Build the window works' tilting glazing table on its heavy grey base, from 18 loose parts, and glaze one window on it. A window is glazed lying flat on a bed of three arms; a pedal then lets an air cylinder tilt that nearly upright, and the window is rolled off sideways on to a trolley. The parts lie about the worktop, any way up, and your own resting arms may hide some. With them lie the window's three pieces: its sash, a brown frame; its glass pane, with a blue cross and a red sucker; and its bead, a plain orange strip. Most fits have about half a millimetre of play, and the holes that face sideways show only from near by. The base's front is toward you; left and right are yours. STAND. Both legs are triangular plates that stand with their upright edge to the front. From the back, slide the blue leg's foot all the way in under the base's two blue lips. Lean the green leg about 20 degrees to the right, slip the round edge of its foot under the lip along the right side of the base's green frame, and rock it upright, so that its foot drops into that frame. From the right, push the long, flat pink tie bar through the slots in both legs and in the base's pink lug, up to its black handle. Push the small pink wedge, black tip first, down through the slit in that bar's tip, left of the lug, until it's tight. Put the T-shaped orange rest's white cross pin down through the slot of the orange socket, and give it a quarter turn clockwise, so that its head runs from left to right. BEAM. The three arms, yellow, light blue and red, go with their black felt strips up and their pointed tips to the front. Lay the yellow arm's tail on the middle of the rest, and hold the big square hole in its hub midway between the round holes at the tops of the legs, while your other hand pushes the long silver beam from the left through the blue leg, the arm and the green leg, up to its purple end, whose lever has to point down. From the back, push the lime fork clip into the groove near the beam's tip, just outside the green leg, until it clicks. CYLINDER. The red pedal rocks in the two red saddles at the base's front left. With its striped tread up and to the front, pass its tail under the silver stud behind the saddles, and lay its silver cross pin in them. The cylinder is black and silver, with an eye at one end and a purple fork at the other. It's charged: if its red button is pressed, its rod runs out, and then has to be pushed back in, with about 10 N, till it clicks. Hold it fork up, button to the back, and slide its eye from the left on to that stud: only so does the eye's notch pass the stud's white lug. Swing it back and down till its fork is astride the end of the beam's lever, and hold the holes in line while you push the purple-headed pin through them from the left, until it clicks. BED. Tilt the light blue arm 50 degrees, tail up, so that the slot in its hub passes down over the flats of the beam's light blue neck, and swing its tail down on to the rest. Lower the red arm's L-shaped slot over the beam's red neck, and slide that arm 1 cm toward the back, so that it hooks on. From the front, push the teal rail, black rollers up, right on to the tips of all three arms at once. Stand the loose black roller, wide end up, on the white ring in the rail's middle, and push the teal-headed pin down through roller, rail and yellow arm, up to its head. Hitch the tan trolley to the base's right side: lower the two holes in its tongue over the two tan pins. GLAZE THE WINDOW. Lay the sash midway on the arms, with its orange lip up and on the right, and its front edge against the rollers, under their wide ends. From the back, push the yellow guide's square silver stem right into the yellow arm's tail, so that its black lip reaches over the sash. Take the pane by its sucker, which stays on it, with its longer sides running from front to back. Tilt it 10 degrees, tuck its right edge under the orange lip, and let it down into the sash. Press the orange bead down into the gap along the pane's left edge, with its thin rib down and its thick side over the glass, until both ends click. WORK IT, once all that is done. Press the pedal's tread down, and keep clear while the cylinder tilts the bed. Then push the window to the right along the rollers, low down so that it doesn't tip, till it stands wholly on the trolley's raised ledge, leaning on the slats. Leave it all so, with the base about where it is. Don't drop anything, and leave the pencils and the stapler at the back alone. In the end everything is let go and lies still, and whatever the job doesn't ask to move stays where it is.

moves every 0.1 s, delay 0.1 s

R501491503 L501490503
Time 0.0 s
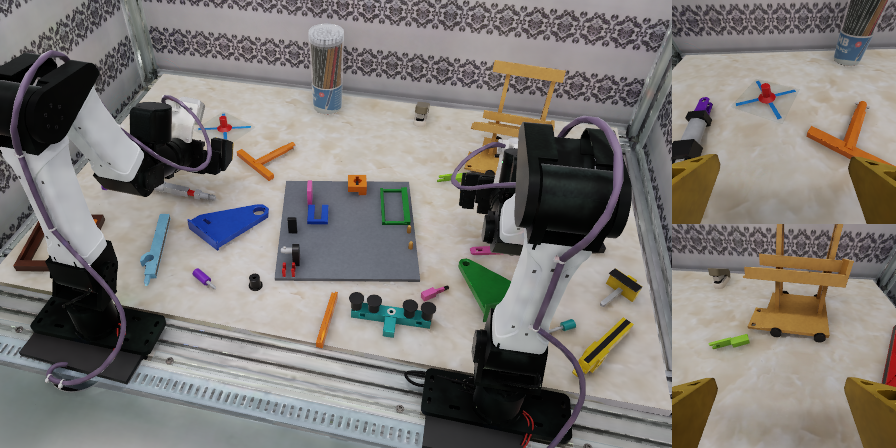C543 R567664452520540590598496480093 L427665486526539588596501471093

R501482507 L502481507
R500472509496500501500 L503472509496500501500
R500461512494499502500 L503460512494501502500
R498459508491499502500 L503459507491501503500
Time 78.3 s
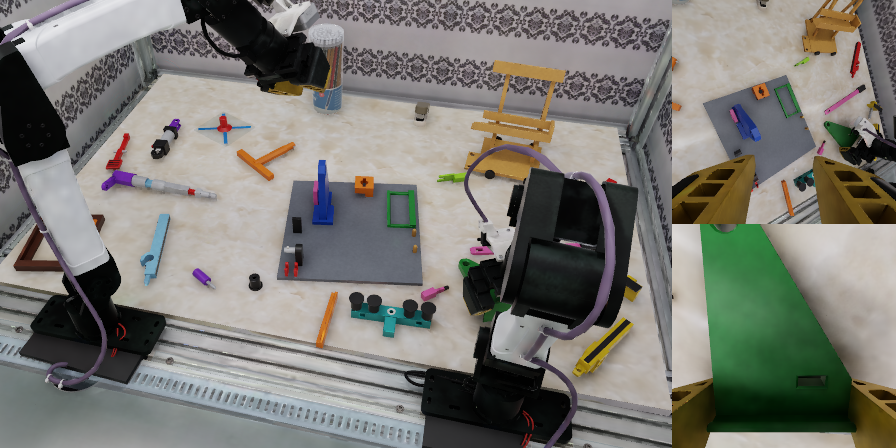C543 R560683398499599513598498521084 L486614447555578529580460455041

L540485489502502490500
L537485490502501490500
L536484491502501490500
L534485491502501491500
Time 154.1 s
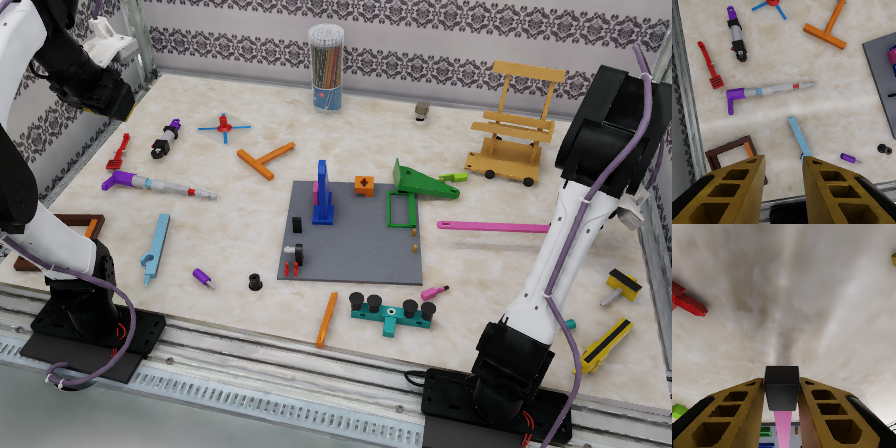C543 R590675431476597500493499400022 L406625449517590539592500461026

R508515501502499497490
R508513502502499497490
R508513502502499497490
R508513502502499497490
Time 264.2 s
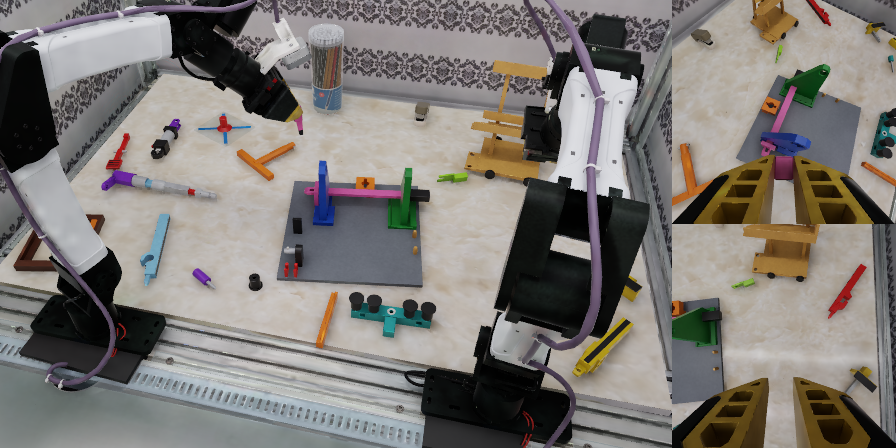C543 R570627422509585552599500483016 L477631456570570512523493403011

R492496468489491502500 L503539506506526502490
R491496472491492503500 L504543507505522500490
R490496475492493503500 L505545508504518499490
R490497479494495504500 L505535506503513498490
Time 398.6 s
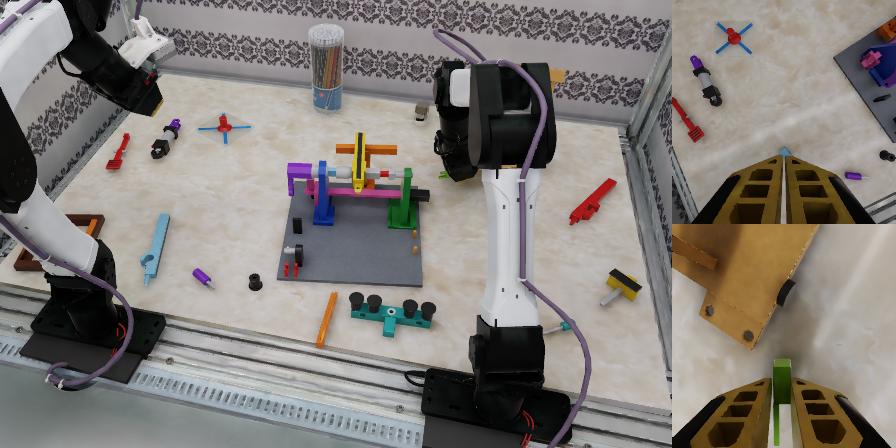C543 R555680477523594526521522405011 L419630460534586538577498436000

R487470501503487499490 L536517504502520493500
R483467500502483499490 L538519502502522492500
R479465499502479499490 L542519501503524492500
R481467500502481500490 L537518498502521492500
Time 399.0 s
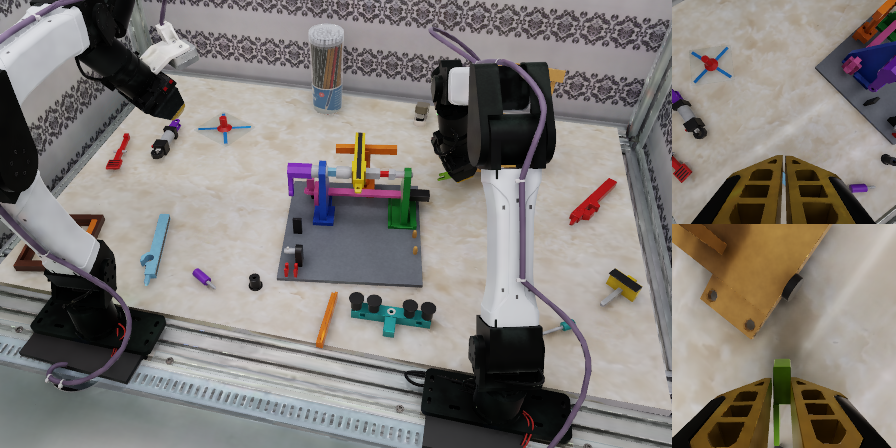C543 R552678476522594525535517408011 L429634463545583534563498422000

R480466499502479500490 L540520496502522492500
R479466497501477500490 L542520495503523491500
R481468498502481501490 L536516493502519492500
R479466497501479500490 L537518491502521491500
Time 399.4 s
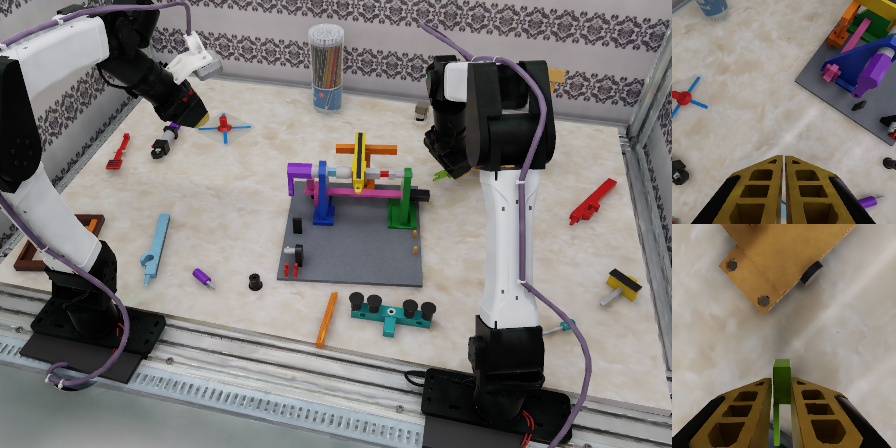C543 R549676474519595525553512416011 L440639464555579527547498412000

R478465496501477500490 L540518489503523491500
R481468498502482501490 L534517488502519492500
R479467496502480501490 L536520484501521492500
R479466495502478501490 L537520481501522491500
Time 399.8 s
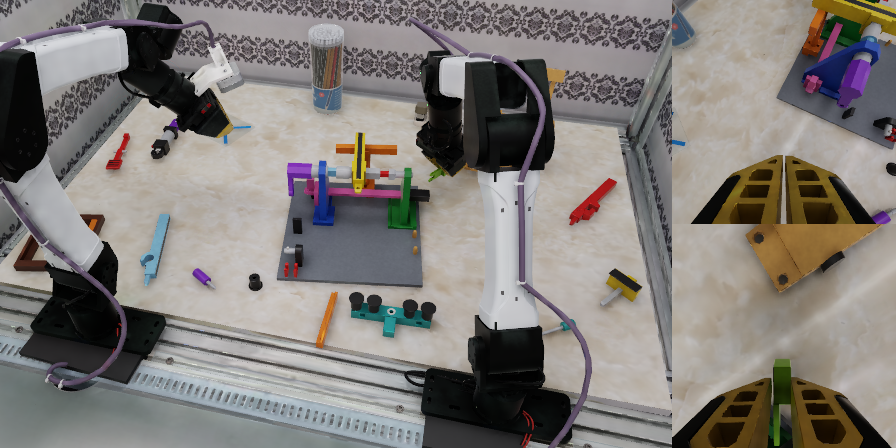C543 R545673473517596524567507426011 L448643463562575521532499405000

R476464493502475500490 L540523477501524490500
R475463492502473500490 L538525474499523491500
R474463492502472500490 L532521475499520491500
R475465490501472501490 L528517476500518492500
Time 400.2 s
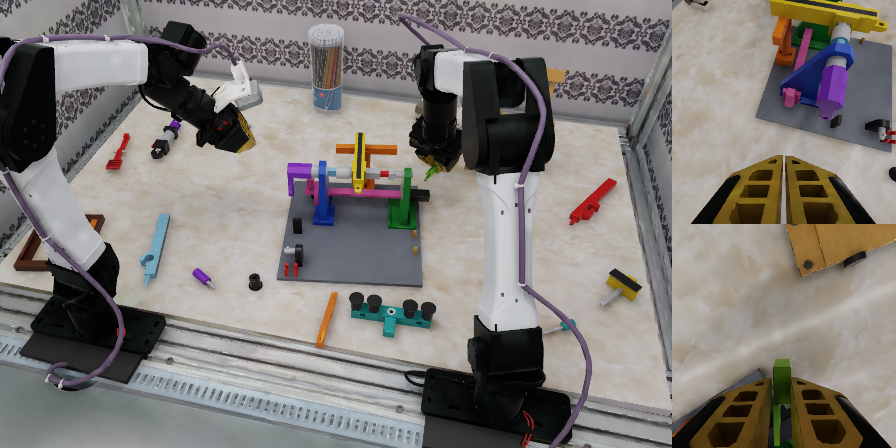C543 R540669470513596524583503444011 L458649459570571509513500401000

R476466490501473501490 L523514477499516492500
R477466490501473501490 L520513478498514493500
R481468494503480502490 L514511481497511494500
R482469494504482502490 L511511480497509495500
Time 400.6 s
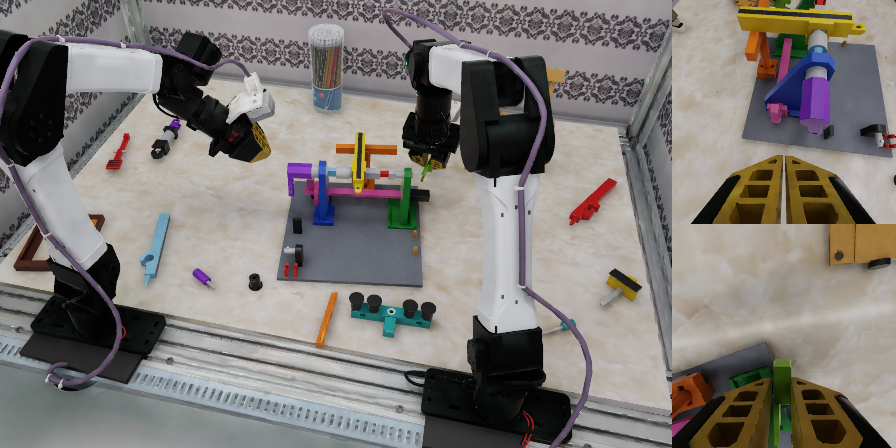C543 R536666467510597522594499465011 L464652457573568503503502400000

R483469494504484503490 L510511480497509496500
R484471495505487503490 L509510481496508497500
R484472495505488503490 L509510481496508497500
R484472496505489503490 L508510481496508497500
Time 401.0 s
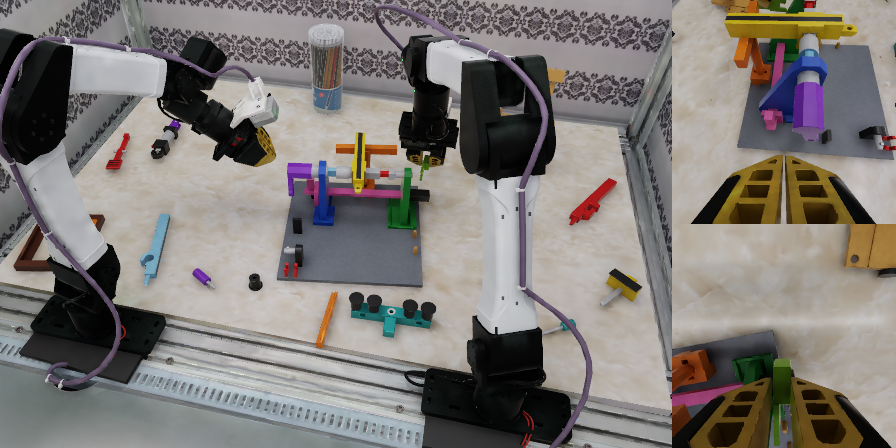C543 R534663466508597523597497477011 L465653456575567502499503400000

R486474496504491504490 L507509482495507497500
R486475496504491504490 L505510482495506497500
R486474497505491504490 L504509483495505498500
R486473497505491504490 L504509483495505498500
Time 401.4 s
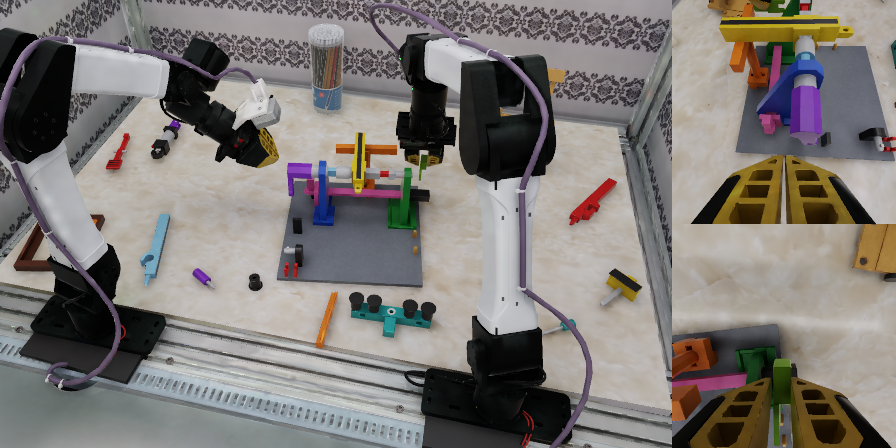C543 R533663465507597521599496484011 L466653455575566501497504400000

R486473497506492504490 L503508483495505498500
R487473497506493504490 L503508484495505498500
R487474498506494504490 L502507486495504498500
R488476498505495504490 L502504491497503499500
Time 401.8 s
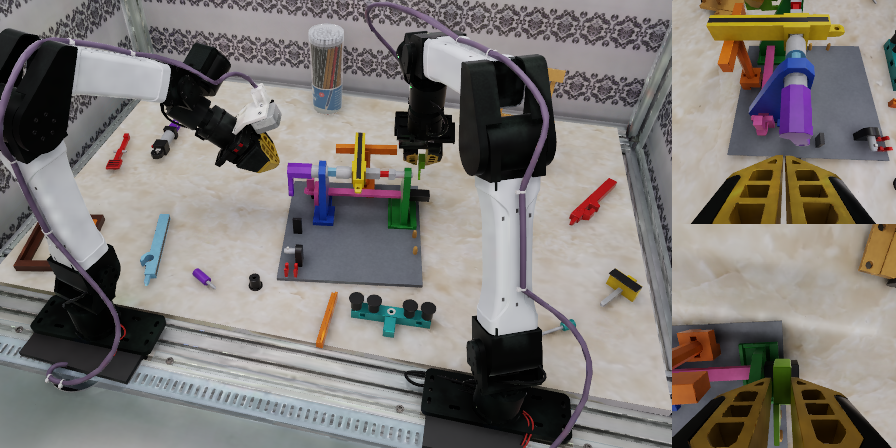C543 R532661464507597522599496490011 L467654453576565497494501400000

R489477498505496505490 L501502495
R490477499505497505490 L500501498
R490477500506498505490
R490477500506498505490
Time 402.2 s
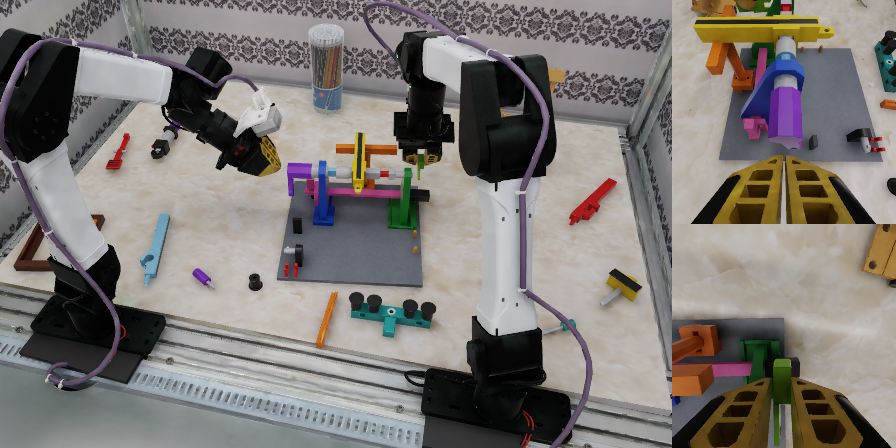C543 R531661463506598521600496492011 L467655452577564495492501400000

R492480501506498504490
R494487501504499503490
R497496501
R498503501
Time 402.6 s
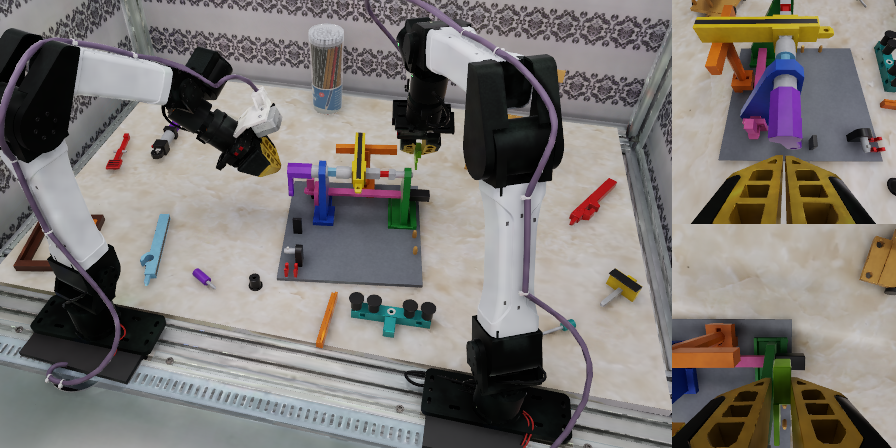C543 R529655463502596527600500493011 L467655452577564495492501400000

R499504501
R500504500
R501504500
R501504500
R501504500
R501504500
R501503500
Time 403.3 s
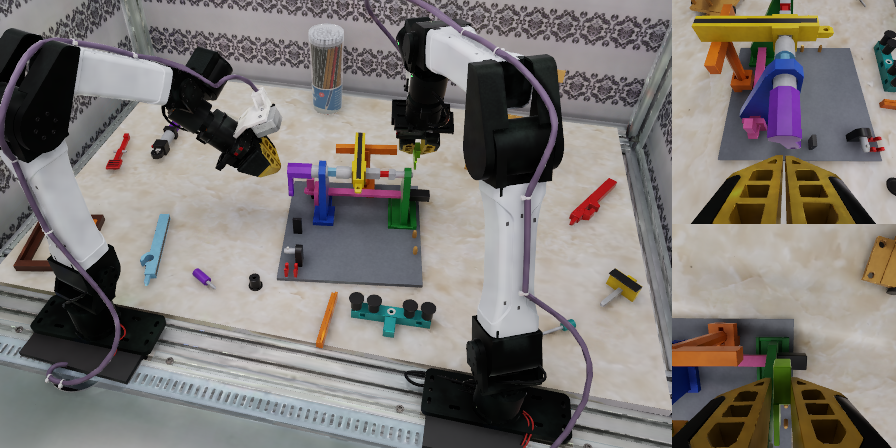C543 R529655463501596527600500493011 L467655451577564494492500400000

R501503500
R501503500
R501503500 L504500500
R501503500 L508500500499499500500
R501503500 L512500501
R500503500 L515499502
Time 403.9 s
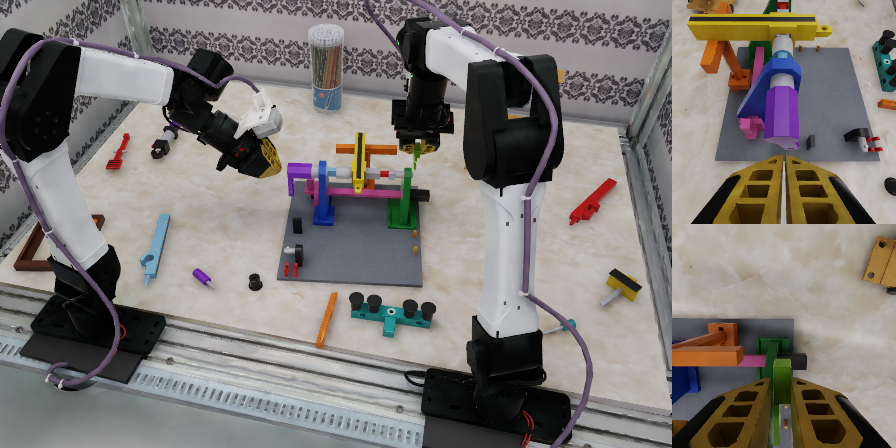C543 R529655463501596527600500493011 L468656450576564492492498400000

R501503500 L515496505
R501503500 L515493507503498498500
R500503500 L514491509505498497500
R501503500 L514490510505498497500
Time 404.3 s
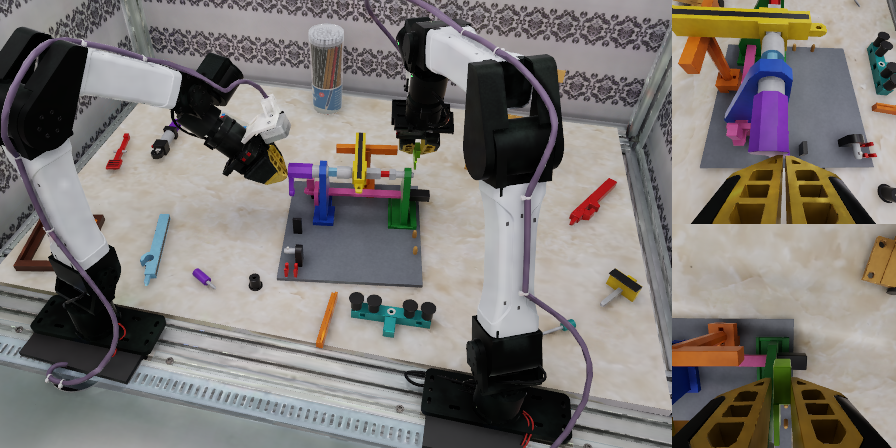C543 R529655463501596526600500493011 L471657448575565490491495400000

R501503500 L515490509505499497500
R500502500 L512491510504498497500
L509492511504498498500
L507491511505498498500
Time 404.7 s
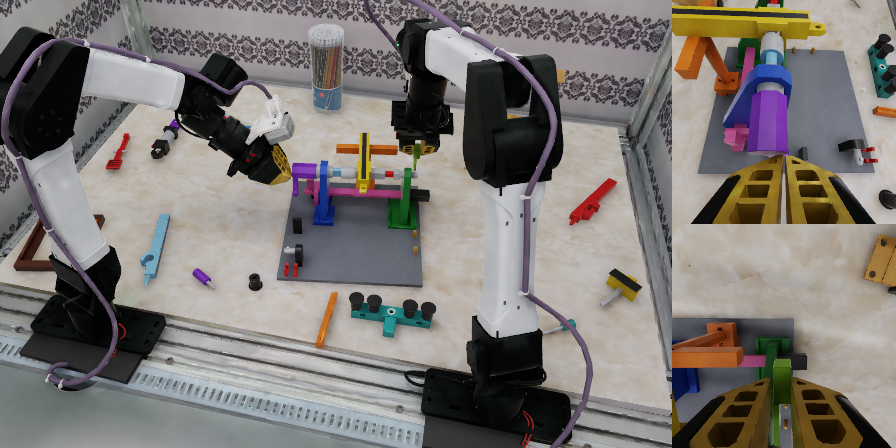C543 R529655463501597526600500493011 L472657448575565490491495400000

L507491511505498498500
L507490511505498498500
L507490511505498497500
L508490511505498497500
L508490511505498497500
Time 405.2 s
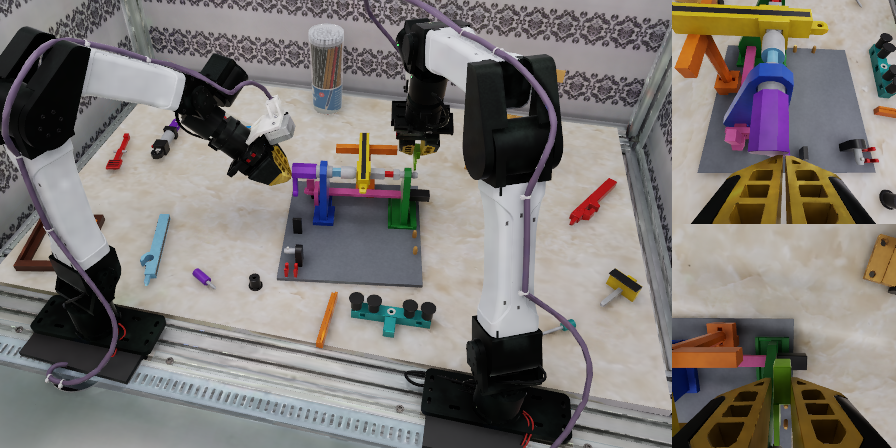C543 R529655463501597526600500493011 L472657449575565491492495400000

L507490509504499497500
L506491507504499498500
L504493505503500498500
L502496502
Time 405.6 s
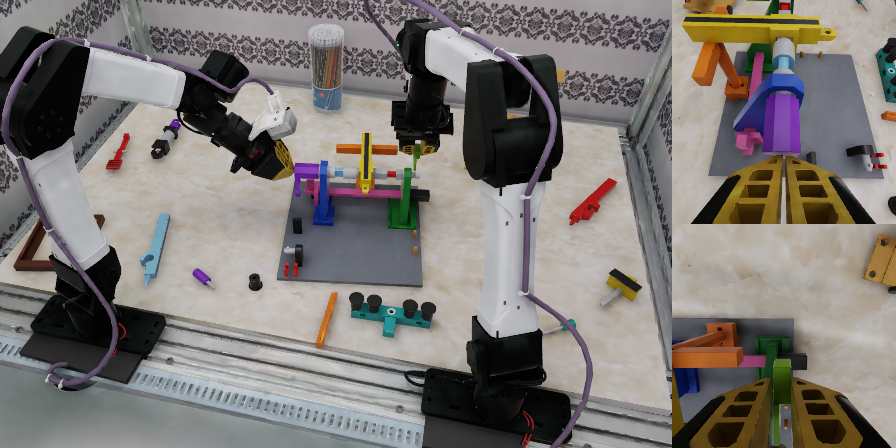C543 R529655463501597526600500493011 L474656451576564494493499400000

L501497501
L500498500
hold
hold
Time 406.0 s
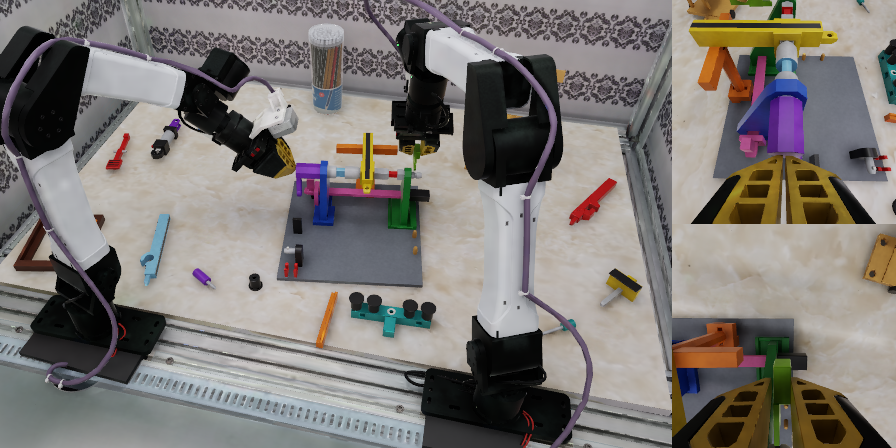C543 R529655463501597526600500493011 L474655451577564495493499400000

hold
R501500497
R500500494501500499490
R500500493
R499494495504500499490
R499487497507500499490
